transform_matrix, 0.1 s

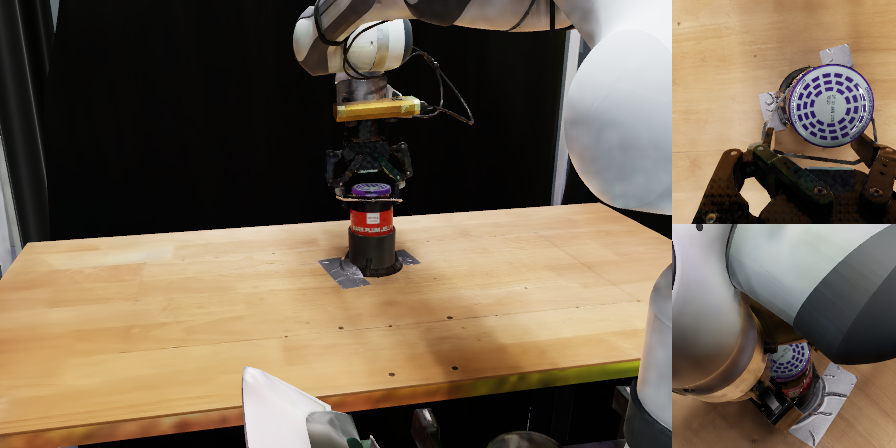R 709 103 92, -25 -6 -97, 1 100 -6, 83. Camera -320 298 435, 93 -12 -34, -13 -99 -1
matrix: -0.969 0.005 -0.248 0.709 0.021 0.998 -0.060 0.103 0.247 -0.063 -0.967 0.092; gripper: 0.083

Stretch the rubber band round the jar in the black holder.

matrix: -0.976 0.006 -0.217 0.713 0.007 1.000 -0.005 0.108 0.217 -0.006 -0.976 0.098
